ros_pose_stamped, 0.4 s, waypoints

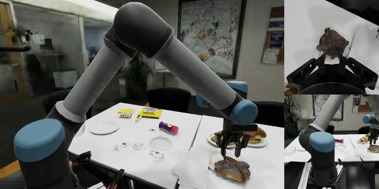R 533 -417 71, -9 -5 -99, -54 84 1, 47. Camera -164 -453 512, 79 55 -28, 57 -82 -2
pose: {position: {x: 0.5332, y: -0.4168, z: 0.0706}, orientation: {x: 0.282, y: -0.958, z: 0.009, w: 0.052}}
gripper: {position: 0.0466}

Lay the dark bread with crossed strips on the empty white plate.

pose: {position: {x: 0.5309, y: -0.4161, z: 0.0575}, orientation: {x: 0.282, y: -0.958, z: 0.007, w: 0.052}}
